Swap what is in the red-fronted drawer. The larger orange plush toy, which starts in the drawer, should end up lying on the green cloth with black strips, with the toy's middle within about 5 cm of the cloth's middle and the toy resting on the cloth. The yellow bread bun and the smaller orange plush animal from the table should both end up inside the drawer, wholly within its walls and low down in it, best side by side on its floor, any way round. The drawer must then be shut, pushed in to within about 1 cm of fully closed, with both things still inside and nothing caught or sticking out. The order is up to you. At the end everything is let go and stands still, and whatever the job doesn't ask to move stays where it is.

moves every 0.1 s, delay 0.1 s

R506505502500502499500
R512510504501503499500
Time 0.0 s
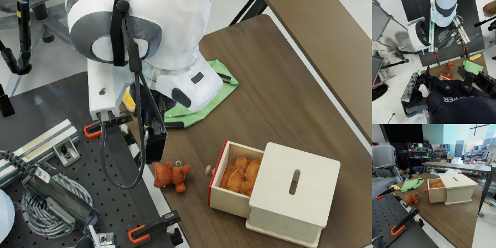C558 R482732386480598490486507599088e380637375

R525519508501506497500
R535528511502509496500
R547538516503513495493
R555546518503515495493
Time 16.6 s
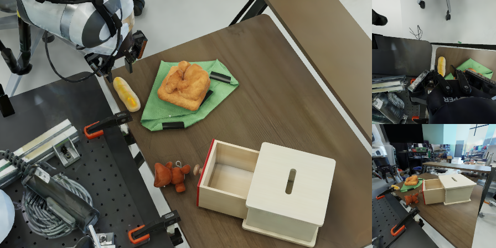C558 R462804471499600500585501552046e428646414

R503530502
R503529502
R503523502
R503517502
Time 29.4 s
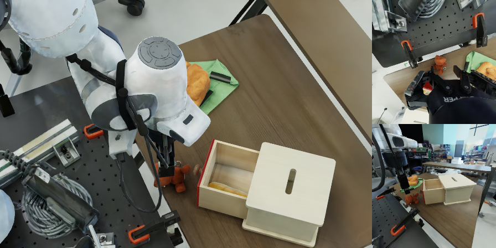C558 R490797414500600500488500599067e428639389

R499498500
hold
hold
hold
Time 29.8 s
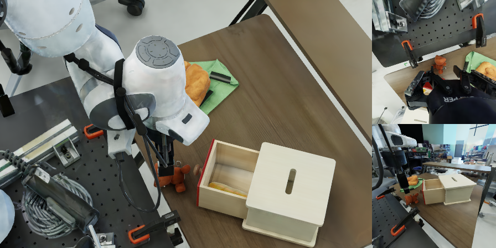C558 R489796414501600500487500599067e427639389

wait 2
R501507500
R501514500500502501500
R501524500
R501533500
R502538501
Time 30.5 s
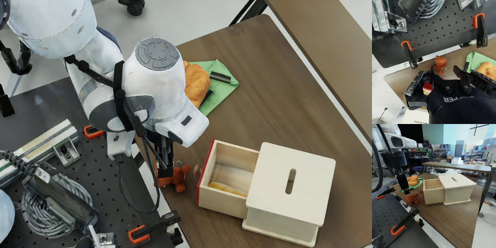C558 R489798414501600500488500599067e429640390

R502539502
R504538502
R506536503
R507530503
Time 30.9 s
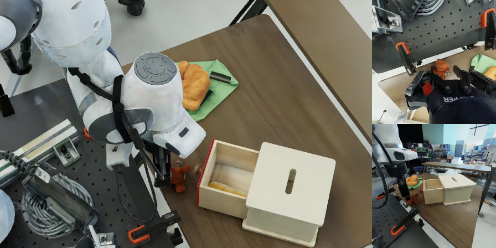C558 R488807413500600500488500599067e437644393

R507525503
R506518504
R506513504
R506510504
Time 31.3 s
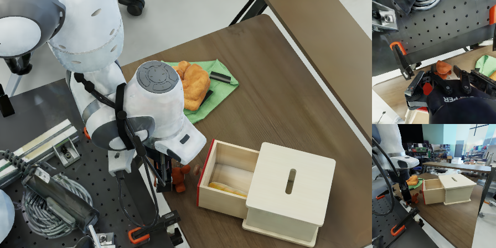C558 R488812413500600500488500599067e442647395

R505508503
R505508503
R504508503
R504507502500502500460
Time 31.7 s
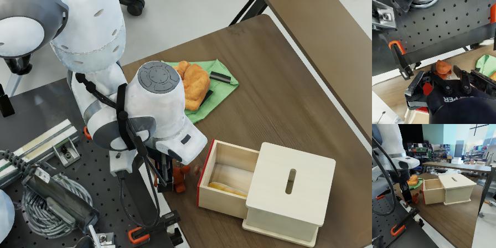C558 R489812413500600500489500599067e443648395

R502506502500501500460
R501503501500501500460
R501501500500500500460
R500499499500500500460
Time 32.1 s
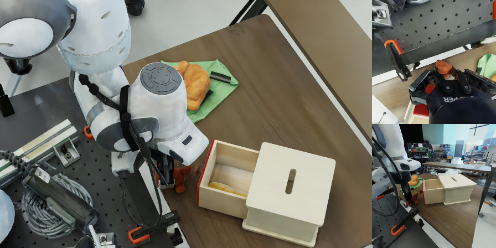C558 R490814414500600500490500599041e445649396

R500498499500500500461
R499498499500500500461
R499498499500500500461
hold
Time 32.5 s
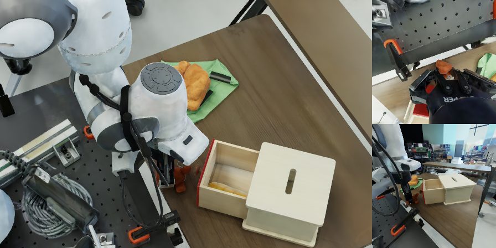C558 R490814414500600500490500599039e445649396

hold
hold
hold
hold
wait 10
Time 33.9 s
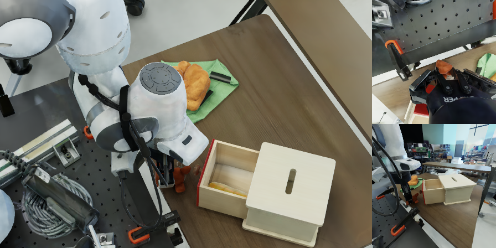C558 R490814414500600500490500599039e444649396

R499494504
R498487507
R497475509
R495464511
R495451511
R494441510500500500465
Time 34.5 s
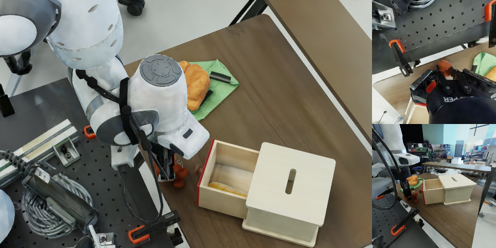C558 R490808415500600500489500599031e439645394

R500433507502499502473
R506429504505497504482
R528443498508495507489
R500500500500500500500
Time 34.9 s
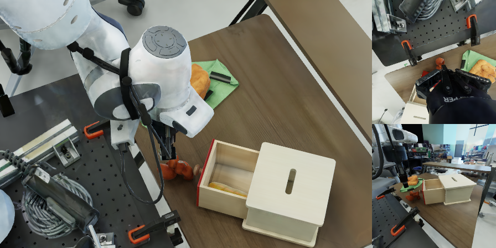C558 R491790416498600500488499599000e424638388

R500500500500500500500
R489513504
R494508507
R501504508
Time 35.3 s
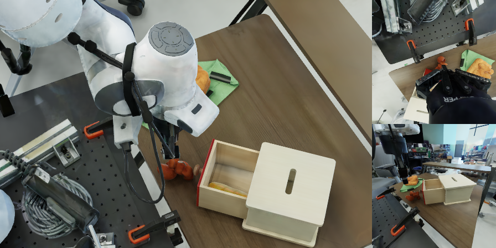C558 R491787413496600501488499599000e419636386

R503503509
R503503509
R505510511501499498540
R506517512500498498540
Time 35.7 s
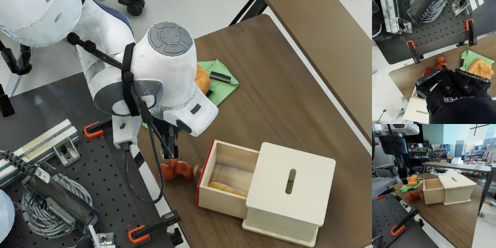C558 R491787414497600501488499599001e419636386

R507525512500498498540
R507530512499497498540
R507528511499498498540
R507524510500498499532
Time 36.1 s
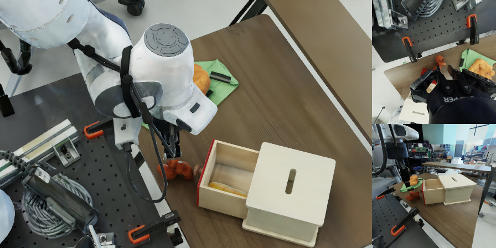C558 R492792417500600501485499599037e423638388

R507517507500499500522
R508510505500499500512
R508506504
R507504504
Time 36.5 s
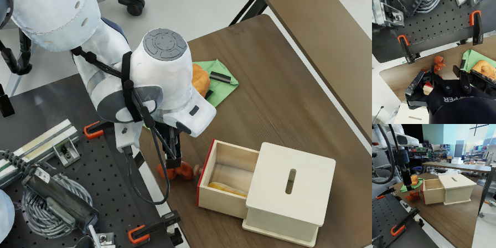C558 R492796418501600500484500599064e428639390

R506504503
R505504503
R504504503
R503504502
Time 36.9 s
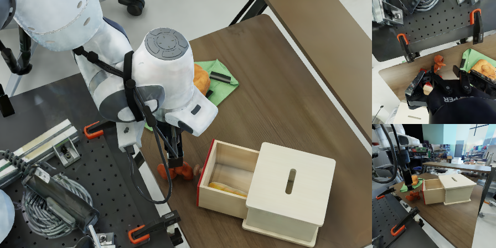C558 R493796418501600500484500599064e429640390

R502503501
hold
hold
hold
